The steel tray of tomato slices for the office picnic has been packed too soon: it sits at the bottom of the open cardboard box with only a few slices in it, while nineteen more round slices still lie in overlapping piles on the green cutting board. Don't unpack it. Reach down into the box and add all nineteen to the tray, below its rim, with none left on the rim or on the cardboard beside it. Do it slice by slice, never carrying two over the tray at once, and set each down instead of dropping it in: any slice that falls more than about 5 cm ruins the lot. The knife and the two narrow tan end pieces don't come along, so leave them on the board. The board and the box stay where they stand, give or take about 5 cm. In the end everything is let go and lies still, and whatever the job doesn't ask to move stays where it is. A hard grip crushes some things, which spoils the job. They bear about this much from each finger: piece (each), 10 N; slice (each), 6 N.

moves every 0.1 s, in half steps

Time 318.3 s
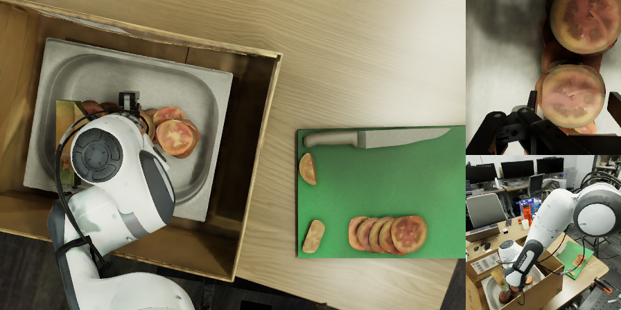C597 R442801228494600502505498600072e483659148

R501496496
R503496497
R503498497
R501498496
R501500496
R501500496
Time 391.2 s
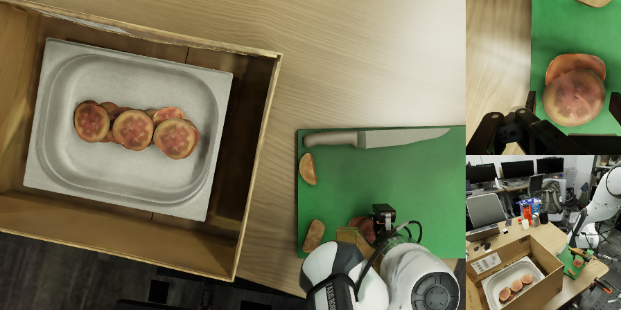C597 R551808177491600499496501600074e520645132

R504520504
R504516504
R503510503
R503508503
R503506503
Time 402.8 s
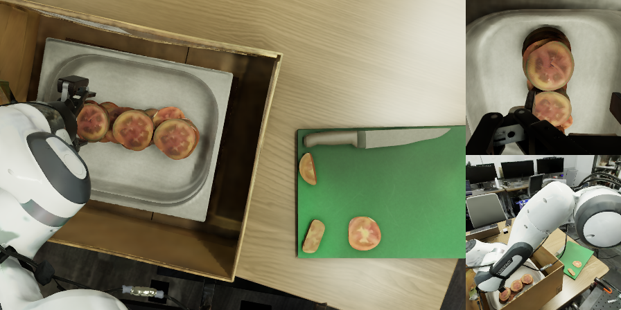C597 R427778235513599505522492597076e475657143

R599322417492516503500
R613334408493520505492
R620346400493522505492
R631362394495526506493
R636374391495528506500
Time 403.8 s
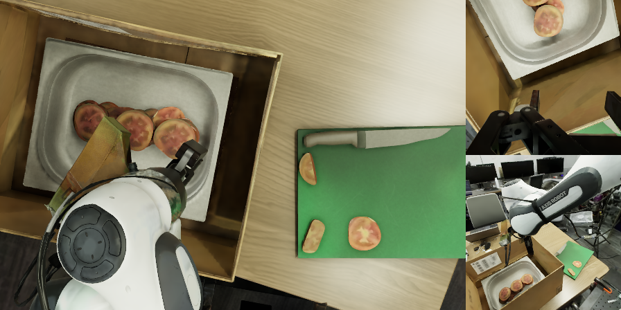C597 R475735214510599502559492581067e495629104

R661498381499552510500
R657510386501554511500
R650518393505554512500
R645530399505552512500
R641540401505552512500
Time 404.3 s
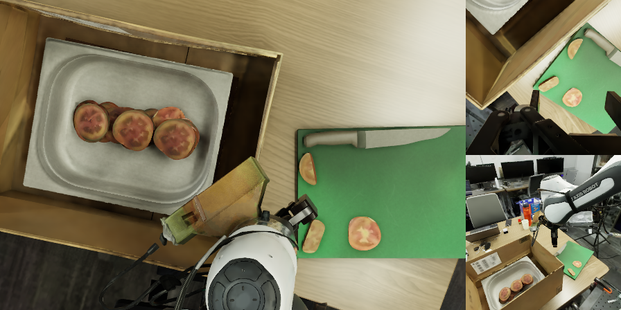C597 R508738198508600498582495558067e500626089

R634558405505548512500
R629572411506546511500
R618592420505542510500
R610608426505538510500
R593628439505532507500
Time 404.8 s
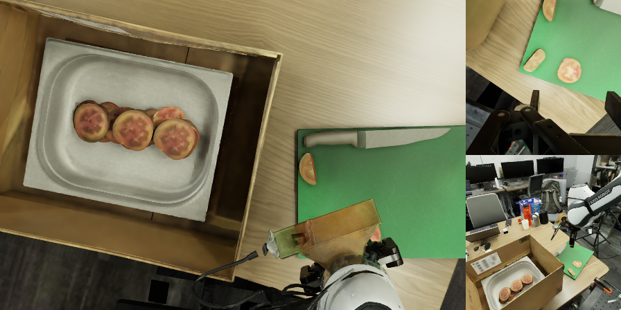C597 R532750185503600499593497535067e503626086

R582646448502528507500
R564664458500524506500
R552676469500520506500
R536674478499514504500
R528670484499510504500
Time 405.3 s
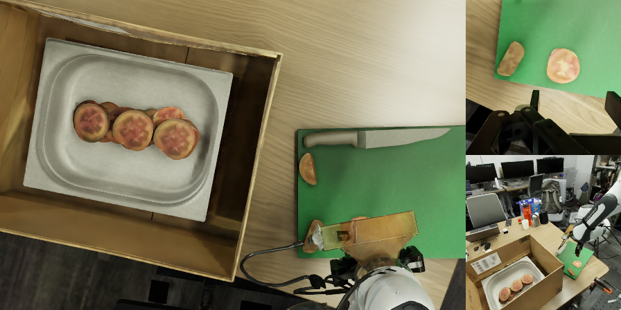C597 R545780178501600501598499519067e510630107

R518650489497504503500
R514630496
R507600504
R505576507
R505546507
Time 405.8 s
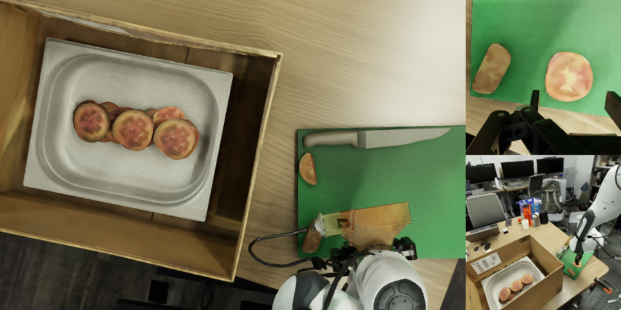C597 R546800176501600499598499518067e515640126

R503522506
R503508503
R501500501
hold
hold
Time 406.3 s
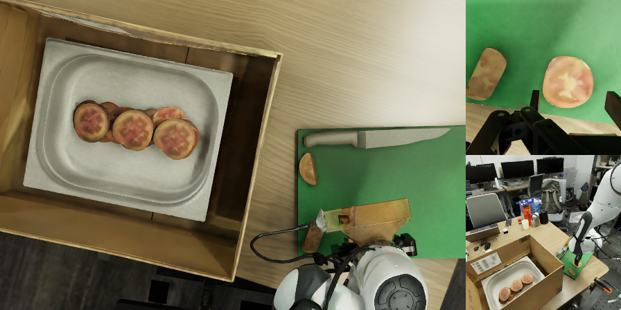C597 R547804177501600499598499518067e516642129

hold
hold
hold
hold
hold
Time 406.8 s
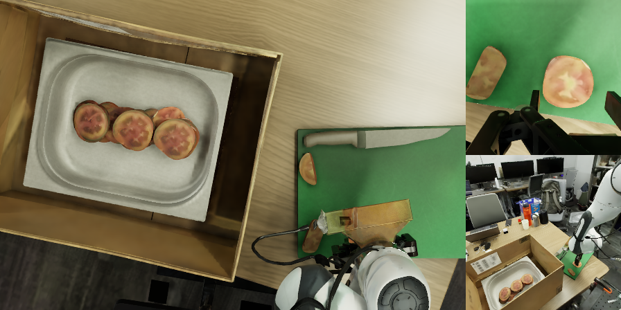C597 R547804177500600500598500518067e517642129

hold
R499504501501502501500
R499510501501504501500
R499516501502506504500
R500522500502506504500
R501522501
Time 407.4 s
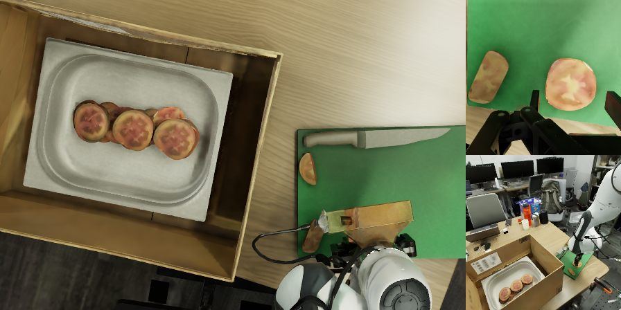C597 R546804177498600501599502515067e518642129

R503526503
R502528504
R502530504
R502528504
R502528504
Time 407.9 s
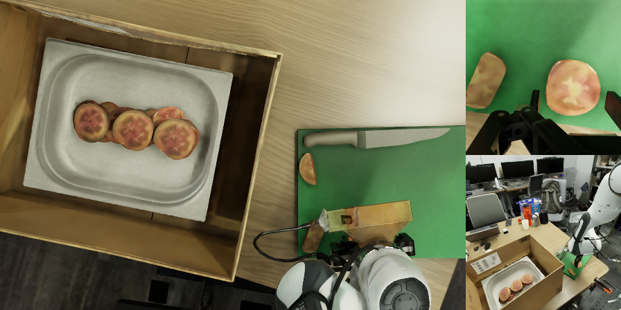C597 R546807177498600501599502515067e520644131

R503528503
R503522503
R503518503
R502512504
R502510504
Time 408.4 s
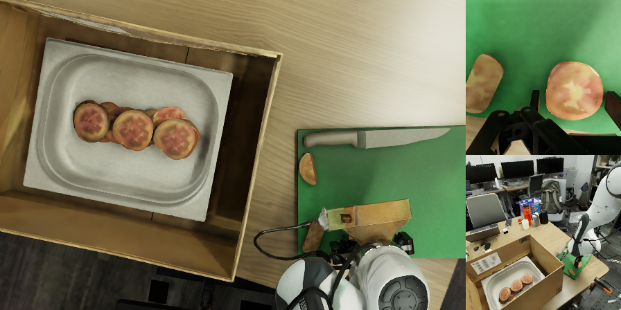C597 R546810177498600501599502515067e521646133

R502508504
R503508503
R503508503
R501506501
R501504501
hold
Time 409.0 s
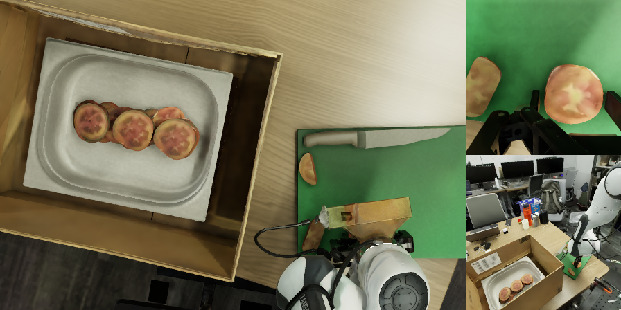C597 R547811177498600501599502515067e521647134

hold
hold
hold
R500498497500500500493
R500498497500500500493
R500496497500500500495
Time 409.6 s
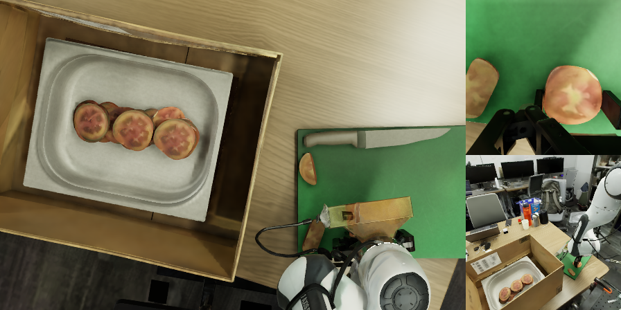C597 R547811178498600501599502514061e521647133

R497498497
R497482497
R497466497
R497452497
R496440496
R494446492
R492458488
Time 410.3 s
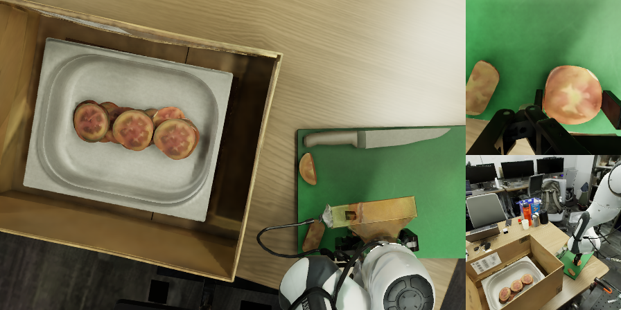C597 R548806179498600503599501514061e520644131

R492470485
R491478483
R492482485
R492484485
R494484489
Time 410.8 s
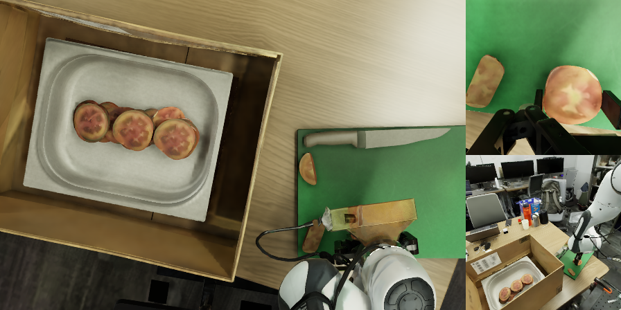C597 R547804178498600502599502515061e519643129

R495486493
R498492496
hold
hold
R501504501
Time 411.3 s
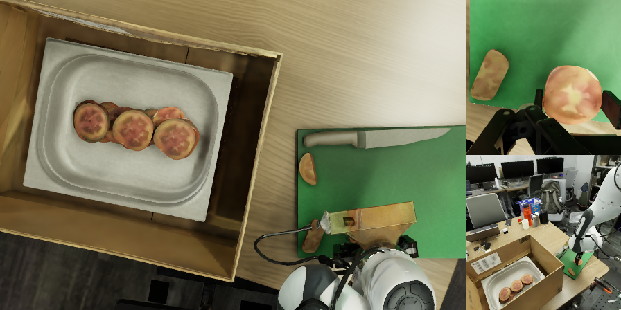C597 R547802177498600501599502515061e518641127

R500504503
R500504503
R500504503
R500504503
R502504504
R502504504
R502504504
R502504504
R502504504
R502504504
R502504504
R500504503
R501504501
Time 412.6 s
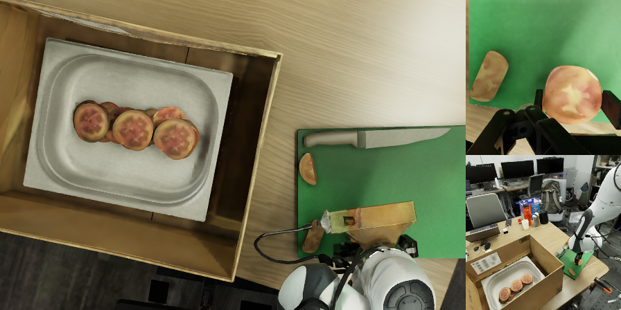C597 R547803177498600501599502515061e518641127

hold
hold
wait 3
R499478501501498501500
R496456502501496501500
R486416506501486501500
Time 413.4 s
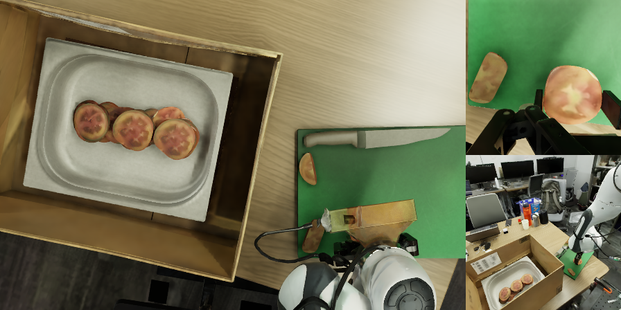C597 R547802178498600501599502516061e517641126

R478380507500476503500
R462350512502460504500
R450332511503448506500
R441338509505436507500
R437348505505430507500
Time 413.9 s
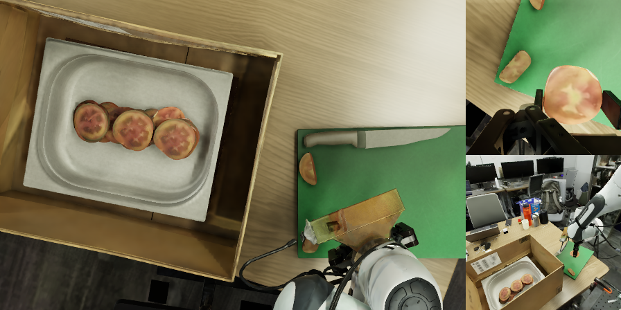C597 R541779184495600501591504542061e510631110

R428360508505426507500
R419366513505424507500
R405364525505430507500
R396362535505438507500
R383366546503456506500
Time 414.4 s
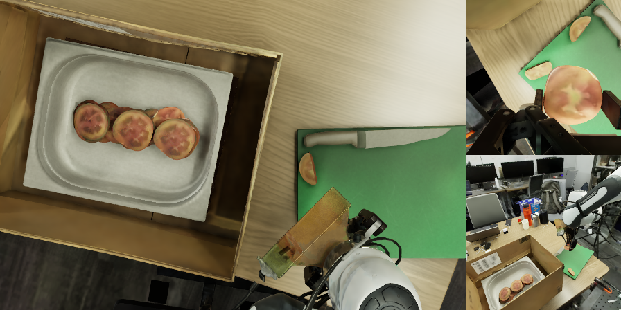C597 R526756190492600501567505574061e503627094

R375372552502472504500
R367388558500484503500
R360402562500494503500
R349430569
R345452573
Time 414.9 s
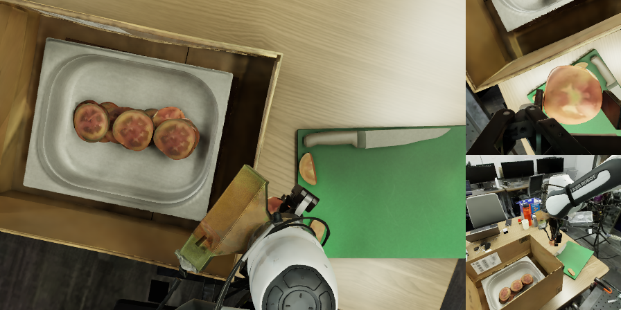C597 R502736202493600502559502581061e499626091

R345500576497500506500
R347540580495502506500
R361586576493502507500
R372616579496502507500
R392644575497502506500
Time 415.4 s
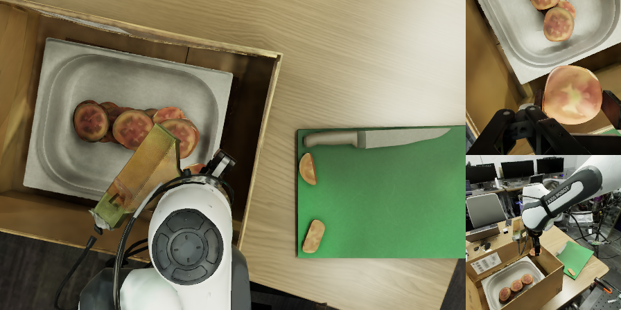C597 R478742212493600501559504581061e497628103

R407658567
R425666559
R436670553
R450664544
R459658536
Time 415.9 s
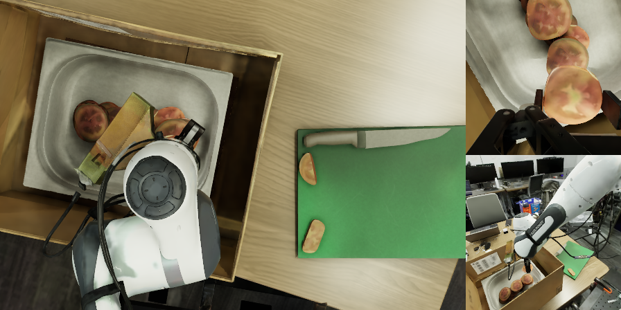C597 R464772220491600499559506580061e494638127

R472638531
R482620526
R490590523
R495568520
R497542519
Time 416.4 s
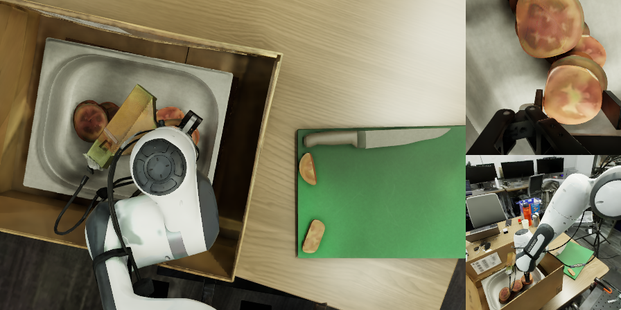C597 R460794222491600498559507580061e492650142

R497526516
R498512514
R498506511
R499502510
R500502508
R500502508
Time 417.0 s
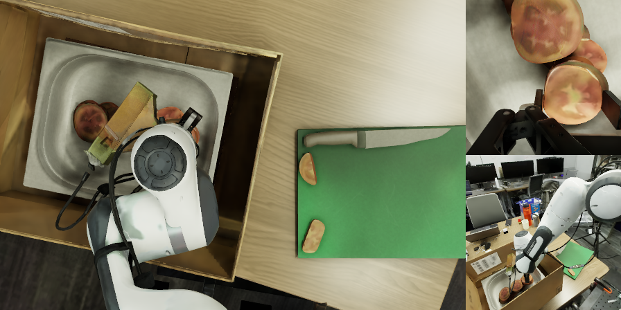C597 R460797223490600499559507580061e492652144

R500502508
R500502506
hold
hold
hold
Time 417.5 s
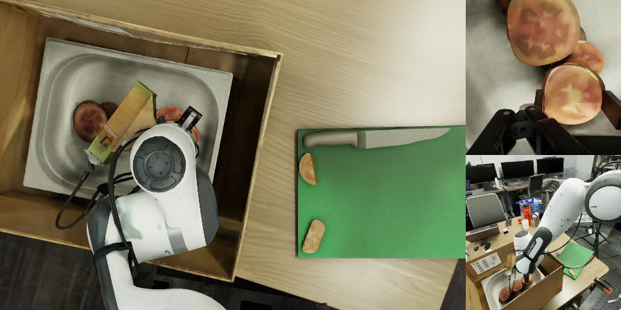C597 R460798224491600500560505580061e491652144

hold
hold
R500498500500500500508
R500498500500500500508
R500498500500500500506
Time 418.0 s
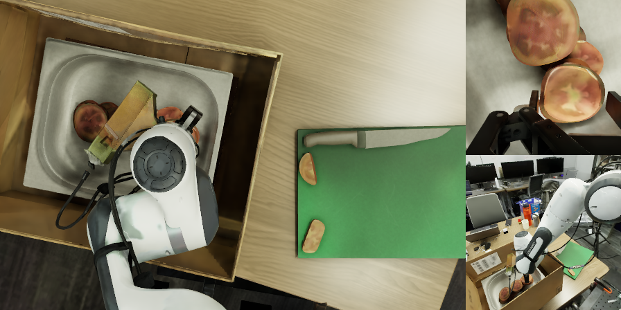C597 R460798224491600500560505580069e491652144

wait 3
R499480499
R499460499
R497426497
R493396493
R487362488
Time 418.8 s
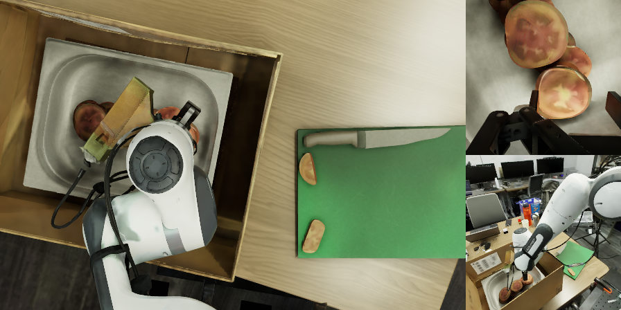C597 R460790227491600503560503580069e491649140

R481338483496500496500
R473324479494500492500
R468320476492500488500
R461326478494500486500
R457334482494498486500
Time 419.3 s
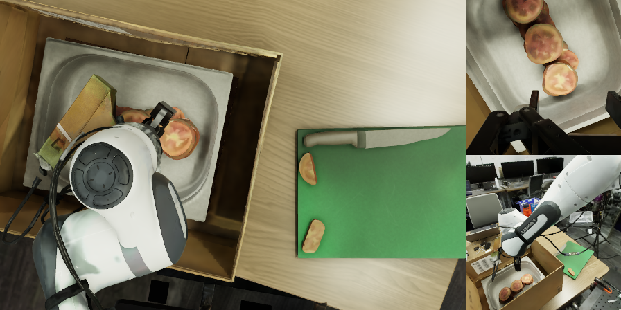C597 R455763228496600502560501580069e490639128

R454354485494498489500
R454372488493500493500
R453400490493500496500
R453420492494500497500
R459446492494500497500
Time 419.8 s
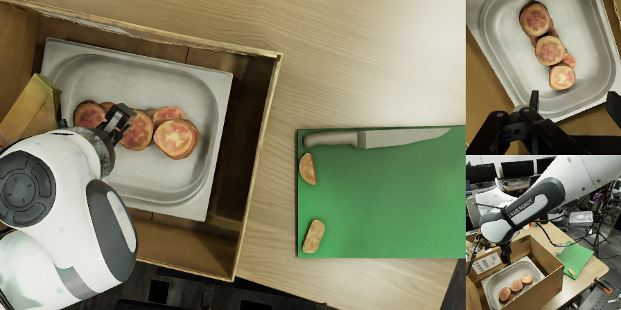C597 R444738228500600502560498580069e488636121

R461464492493498499500
R477480490493498499500
R487492491493498499500
R494500492493498499500
R497502492493498499500
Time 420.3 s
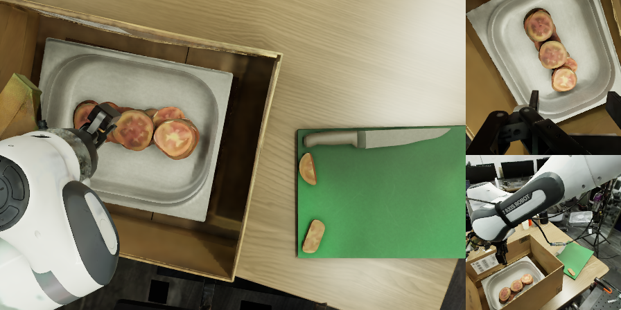C597 R441735228500600502560498580069e488636121

R497502492494498500500
R497502492494498500500
R495500493
R497500494
hold
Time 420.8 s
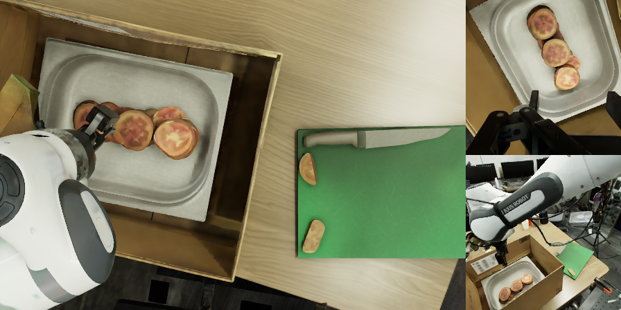C597 R440735227501600500559499580069e487636121

hold
hold
hold
hold
hold
